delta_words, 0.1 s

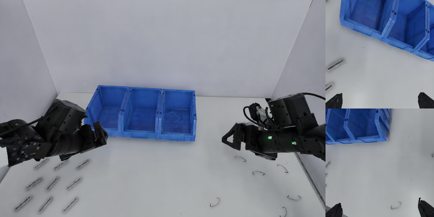R 227 486 416, -44 72 53, 88 47 9, 94. L -210 504 439, 19 71 67, 92 -37 14, 94. Camera 706, 1 65 76, 100 -2 0

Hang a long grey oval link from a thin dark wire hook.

R right 5 tipnear 1 cw 1 close 40 L left 3 up 1 near 1 tipnear 1 cw 1 tipleft 2 close 40
